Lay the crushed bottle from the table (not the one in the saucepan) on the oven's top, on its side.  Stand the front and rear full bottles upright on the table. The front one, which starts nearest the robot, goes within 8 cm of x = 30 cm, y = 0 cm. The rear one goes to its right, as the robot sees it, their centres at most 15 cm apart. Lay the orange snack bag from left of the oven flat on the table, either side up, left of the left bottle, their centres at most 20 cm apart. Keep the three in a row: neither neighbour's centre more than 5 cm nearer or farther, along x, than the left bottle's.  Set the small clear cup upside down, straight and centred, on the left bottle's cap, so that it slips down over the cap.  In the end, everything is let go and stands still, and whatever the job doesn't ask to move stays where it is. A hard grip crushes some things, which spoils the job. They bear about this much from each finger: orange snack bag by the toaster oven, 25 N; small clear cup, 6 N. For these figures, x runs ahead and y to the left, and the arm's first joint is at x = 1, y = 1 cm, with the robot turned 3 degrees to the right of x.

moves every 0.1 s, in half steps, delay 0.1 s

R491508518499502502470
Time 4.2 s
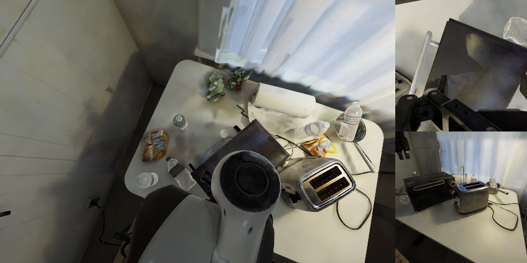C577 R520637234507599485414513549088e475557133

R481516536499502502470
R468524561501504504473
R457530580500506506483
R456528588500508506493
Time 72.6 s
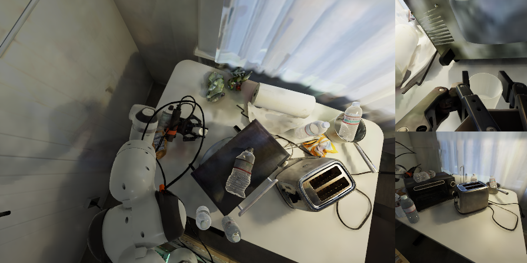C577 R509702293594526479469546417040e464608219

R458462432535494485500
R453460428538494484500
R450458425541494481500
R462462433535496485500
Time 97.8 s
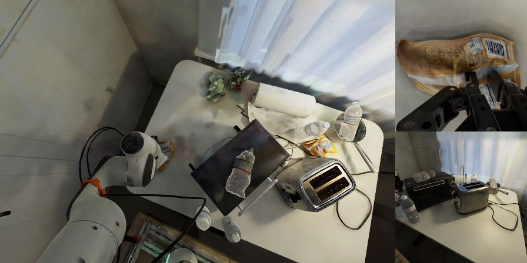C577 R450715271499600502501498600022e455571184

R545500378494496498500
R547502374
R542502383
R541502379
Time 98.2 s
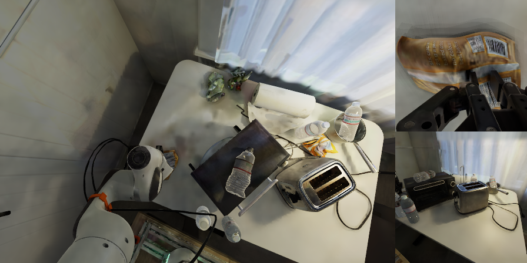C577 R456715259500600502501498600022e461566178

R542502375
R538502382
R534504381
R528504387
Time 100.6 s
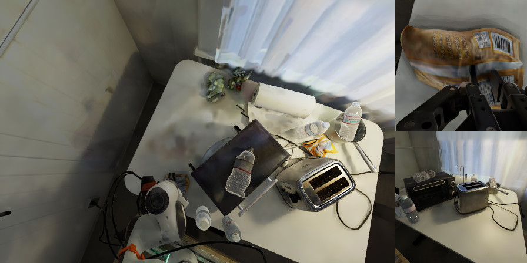C577 R471715231501600502500498600022e484558163

hold
hold
hold
hold
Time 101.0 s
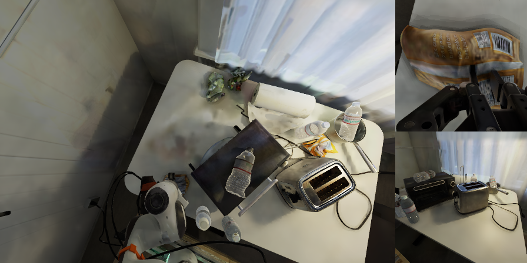C577 R471715231501600502500498600022e484558163

hold
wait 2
R506500483
R510502472
R512502462
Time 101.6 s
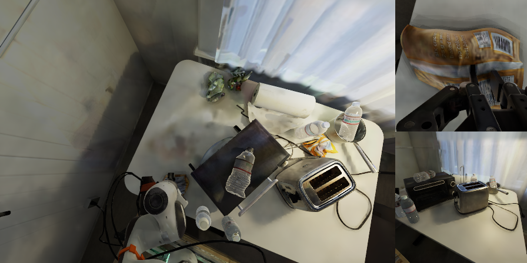C577 R470715231501600502498498600022e484558163

R511504464
R510504459
R510504459
R511504457
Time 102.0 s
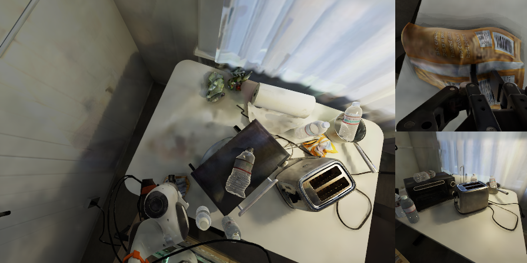C577 R472715228502600502497498600022e487557162

R509506457
R507506458
R507506458
R506506460
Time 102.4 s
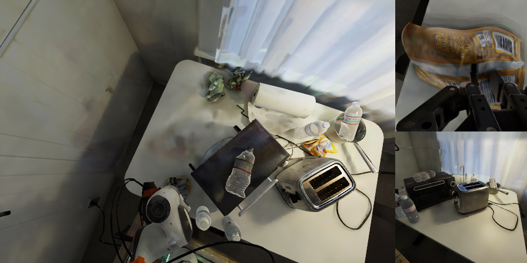C577 R473715225502600502497498600022e489557160

R504506465
R500504470
R499504474
R498506476
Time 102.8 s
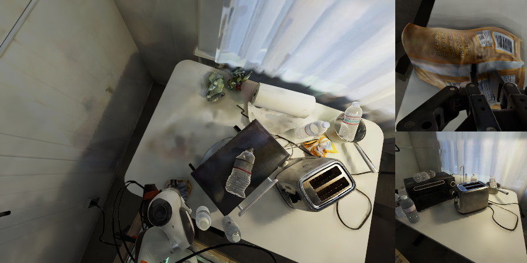C577 R474715224501600502498498600022e491557159

R500500500500500500500
hold
hold
hold
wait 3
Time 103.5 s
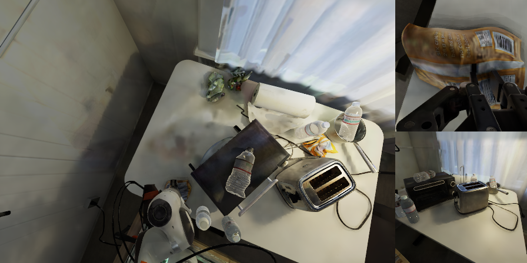C577 R474715223501600502498498600022e491557158

hold
R500478500
R501458498
R501416498500500500540
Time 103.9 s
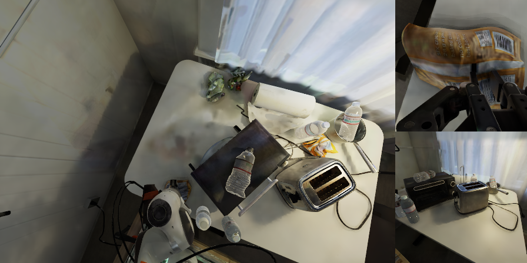C577 R474714223502600502497498600022e492557156

R499378502501502503540
R497348508503502503540
R497334508505504504540
R499350504505504504540
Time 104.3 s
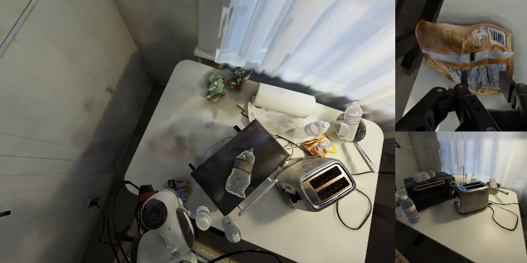C577 R474701223503600500496500600048e504559141

R499374497505504504535
R498418493503504503526
R498454493501504503517e523522453
R498478493499504502508e507510479
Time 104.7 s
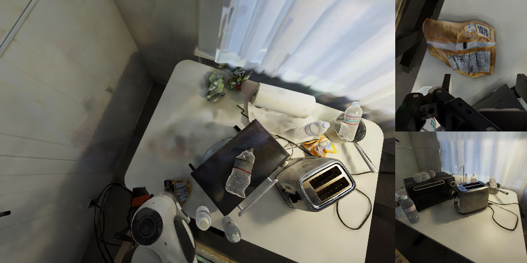C577 R474684224502600503496497600085e515565124

R498492493
R498496493
R498498493
R499498496
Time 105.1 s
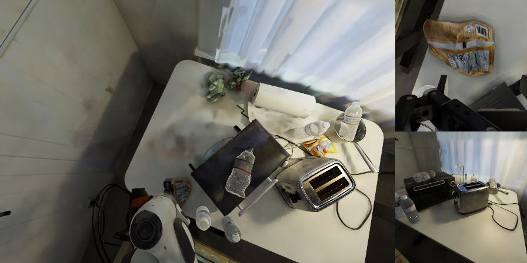C577 R474683224501600503497497600088e515566122

hold
hold
R499496502
R499496502
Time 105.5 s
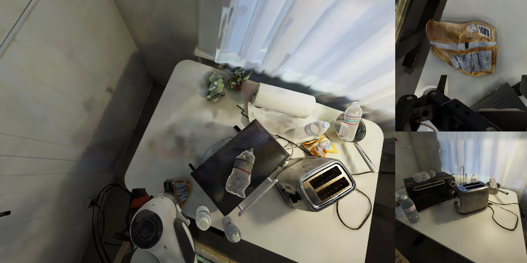C577 R474683223501600502498498600088e515566122

R499496502
hold
hold
hold
hold
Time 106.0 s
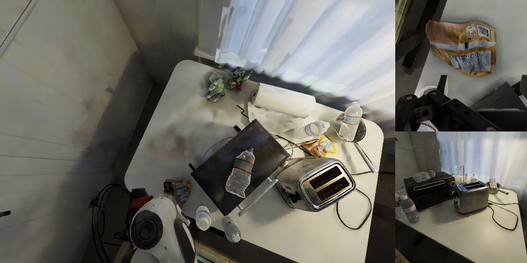C577 R474682223501600502498498600088e516566121

hold
hold
hold
hold
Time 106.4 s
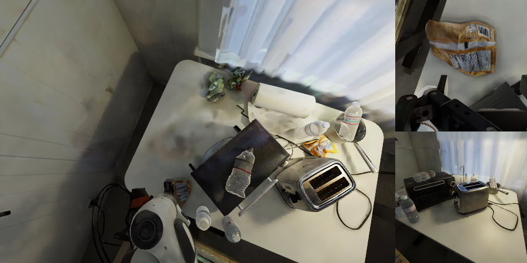C577 R474682223501600502498498600088e516566121

hold
hold
hold
hold
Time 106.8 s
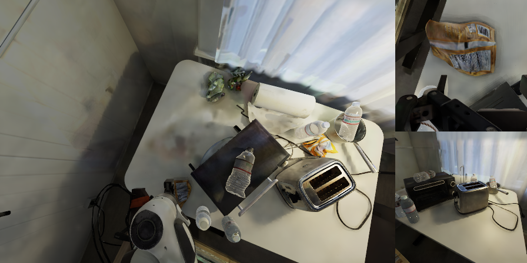C577 R474682223501600502498498600088e516566121

hold
hold
hold
hold
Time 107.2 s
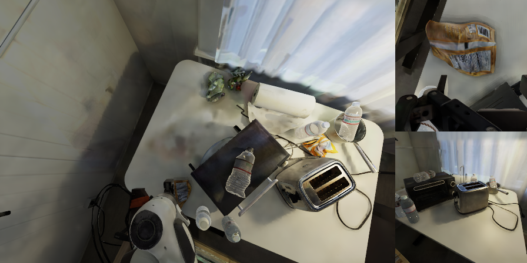C577 R474682223501600502498498600088e516566121

done
